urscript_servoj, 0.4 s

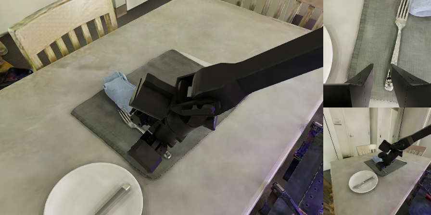R joints 31 124 88 -27 16 21, 457 222 60, 51 -1 -86, 9 -99 6, 22. Camera 187 510 569, 46 -54 -71, -76 -65 0
servoj([0.5431, 2.1615, 1.5373, -0.4755, 0.2738, 0.3677])
rq_move(191)

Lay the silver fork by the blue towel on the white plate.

servoj([0.5342, 2.1064, 1.4312, -0.3976, 0.3614, 0.5586])
rq_move(188)
